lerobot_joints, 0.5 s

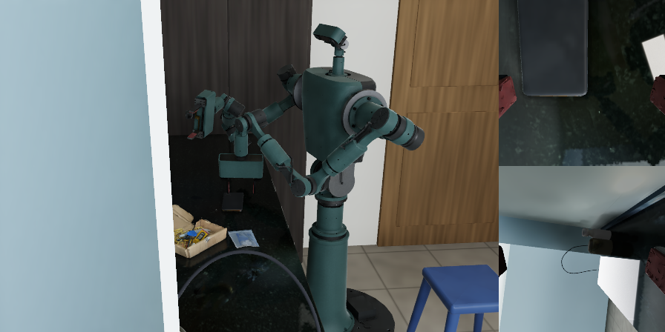R joints 147 -80 35 102 25 -41 -69, 524 -40 341, 62 78 -7, 6 -14 -99, 86. L joints -121 -120 145 -85 -25 112 39, 354 -29 82, -10 -28 -95, -93 36 -1, 85. Camera 945 1678 831, -32 -88 -34, -94 34 0
{"right_j1.pos": 147.3, "right_j2.pos": -80.3, "right_j3.pos": 35.2, "right_j4.pos": 101.9, "right_j5.pos": 24.6, "right_j6.pos": -40.9, "right_j7.pos": -68.5, "right_grip.pos": 100, "left_j1.pos": -120.8, "left_j2.pos": -120.0, "left_j3.pos": 144.6, "left_j4.pos": -85.3, "left_j5.pos": -24.6, "left_j6.pos": 112.2, "left_j7.pos": 38.8, "left_grip.pos": 99}

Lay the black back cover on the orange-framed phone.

{"right_j1.pos": 147.3, "right_j2.pos": -80.3, "right_j3.pos": 35.2, "right_j4.pos": 101.9, "right_j5.pos": 24.6, "right_j6.pos": -40.9, "right_j7.pos": -68.5, "right_grip.pos": 100, "left_j1.pos": -120.5, "left_j2.pos": -120.1, "left_j3.pos": 144.7, "left_j4.pos": -91.6, "left_j5.pos": -25.7, "left_j6.pos": 117.8, "left_j7.pos": 36.1, "left_grip.pos": 100}
